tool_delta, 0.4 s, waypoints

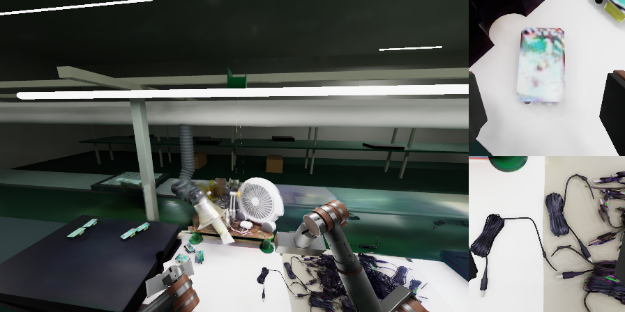R 221 509 500, 6 85 53, 99 0 -12, 72. L -254 626 485, -33 76 55, 85 0 52, 57. Base. Camera 692, 0 25 97, 100 0 0

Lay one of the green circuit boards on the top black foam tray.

L498495545500499501501 B500500500
